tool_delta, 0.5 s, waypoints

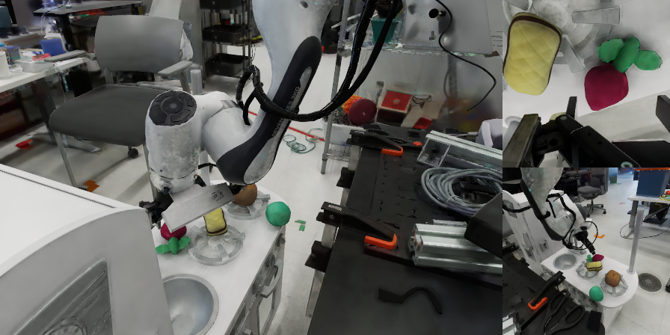R -176 510 590, -17 92 34, -79 8 -61, 78. Camera 598, 0 54 84, 100 0 0

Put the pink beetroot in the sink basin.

R491500576503495509501
